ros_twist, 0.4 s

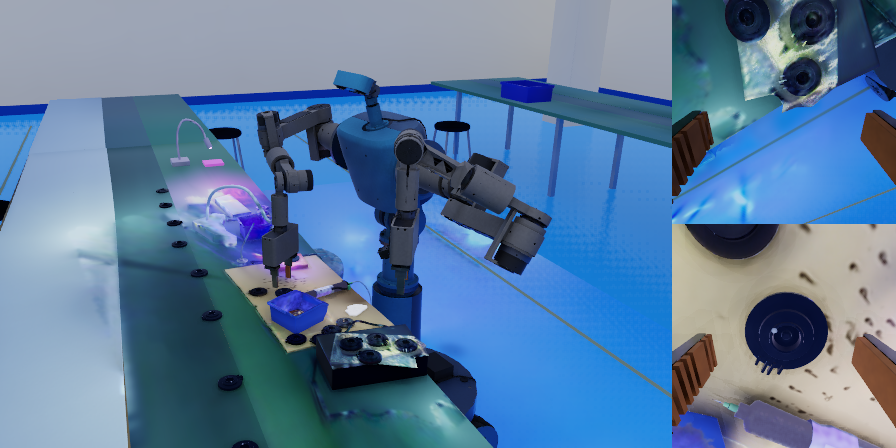R 404 -16 52, 0 0 -100, -83 -56 0, 64. L 343 490 237, 1 0 -100, -68 -74 -1, 68. Base. Head 0 66. Camera 1090 1504 827, -47 -82 -34, -87 50 0

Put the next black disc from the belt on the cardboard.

right_twist: {linear: {x: 0.010, y: -0.013, z: 0.037}, angular: {x: 0.00, y: -0.01, z: 0.00}}
right_gripper: {position: 0.062}
left_twist: {linear: {x: 0.000, y: 0.000, z: 0.000}, angular: {x: 0.00, y: 0.00, z: 0.00}}
left_gripper: {position: 0.068}
cmd_vel: {linear: {x: 0.000, y: 0.000}, angular: {z: 0.000}}
head: {pan: 0.00, tilt: 0.00}
